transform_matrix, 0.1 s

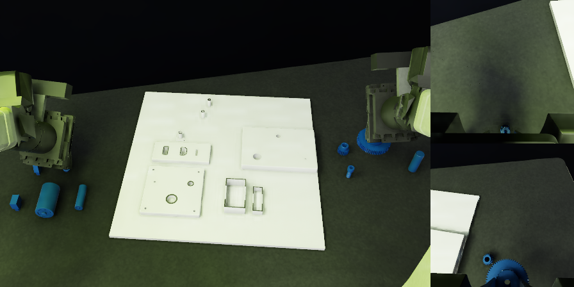R 377 -392 85, 70 -9 -70, -12 -99 0, 30. L 473 211 25, 56 -21 -80, -35 -94 0, 32. Camera -131 12 717, 65 -12 -75, -19 -98 0
right matrix: 0.699 -0.120 0.705 0.377 -0.083 -0.993 -0.088 -0.392 0.710 0.003 -0.704 0.085; gripper: 0.030
left matrix: 0.747 -0.353 0.563 0.473 -0.283 -0.936 -0.211 0.211 0.601 -0.002 -0.799 0.025; gripper: 0.032

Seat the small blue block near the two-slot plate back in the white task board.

right matrix: 0.714 -0.086 0.695 0.394 -0.065 -0.996 -0.057 -0.357 0.697 -0.005 -0.717 0.094; gripper: 0.000
left matrix: 0.754 -0.347 0.558 0.475 -0.279 -0.938 -0.207 0.208 0.595 0.001 -0.804 0.019
